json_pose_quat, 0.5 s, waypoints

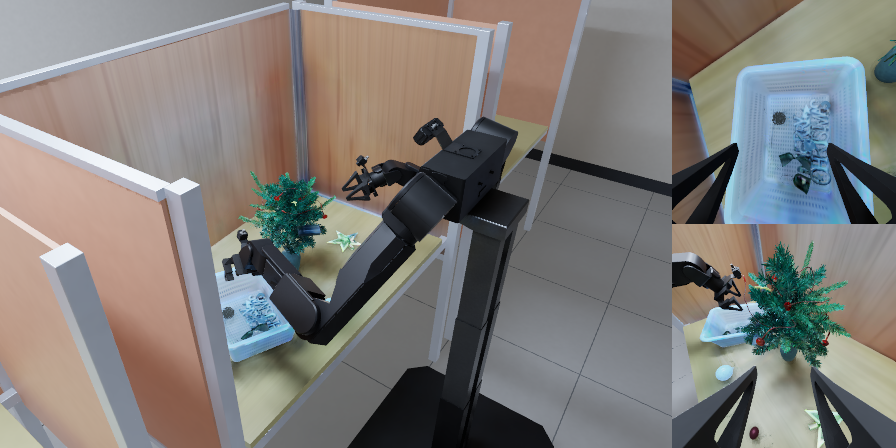R 440 -145 312, 61 69 -39, 75 -66 0, 60. L 533 282 193, 55 -3 -84, -38 -90 -22, 100. Camera -400 1078 1197, 49 -67 -56, -81 -59 0
{"right": {"position": [0.440, -0.145, 0.312], "rotation": [0.229, -0.759, -0.342, -0.504], "gripper": 0.060}, "left": {"position": [0.533, 0.282, 0.193], "rotation": [0.051, -0.934, 0.216, -0.281], "gripper": 0.100}}

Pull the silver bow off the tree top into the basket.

{"done": true}
